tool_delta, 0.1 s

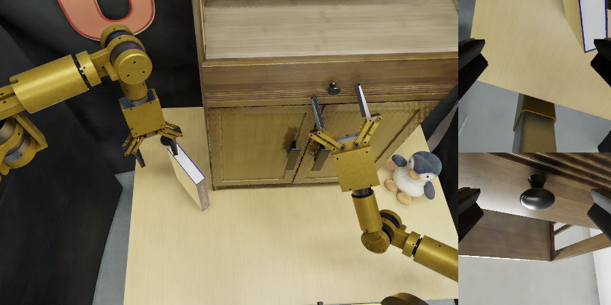R 225 617 465, -33 -64 69, -91 42 -4, 79. L -190 869 432, 5 99 -16, 92 2 39, 79. Camera 1251, 0 89 46, 100 0 0

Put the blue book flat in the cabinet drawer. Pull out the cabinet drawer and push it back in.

R498498501500500500501 L507523522498506491501
